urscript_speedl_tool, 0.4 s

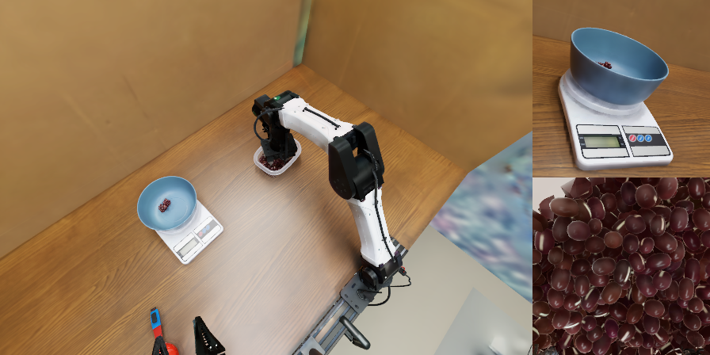R 47 704 439, 2 100 -2, 96 -1 27, 40. L -166 584 -46, -37 9 92, 86 -35 38, 89. Camera 766, 1 88 47, 100 -1 0

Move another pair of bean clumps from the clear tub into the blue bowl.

speedl(in_tool([0.004, 0.004, 0.021, 0.00, 0.00, 0.00]), a=5) # right
rq_move(142) # right
speedl(in_tool([0.000, 0.000, 0.000, 0.00, 0.00, 0.00]), a=5) # left
rq_move(0) # left
